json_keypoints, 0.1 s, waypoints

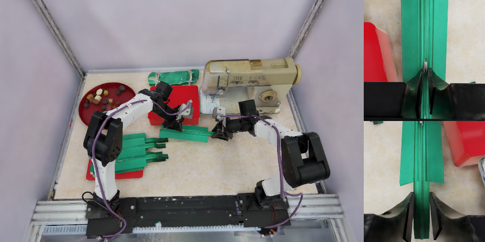R 284 -135 82, 18 85 -49, 98 -20 0, 24. L 316 11 86, -19 -69 -70, -98 21 5, 8. Camera -168 6 954, 51 0 -86, -4 -100 -2
{"right": {"points": [262.5, -237.0, 141.2, 261.8, -130.4, 81.8, 305.3, -139.3, 81.9]}, "left": {"points": [338.0, 93.9, 169.6, 301.9, 13.5, 87.0, 329.2, 7.6, 85.5]}}

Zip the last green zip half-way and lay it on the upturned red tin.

{"right": {"points": [260.6, -235.6, 195.9, 270.2, -129.8, 139.1, 289.8, -133.6, 138.8]}, "left": {"points": [332.6, 92.2, 229.2, 301.7, 9.7, 147.1, 321.2, 5.4, 146.5]}}
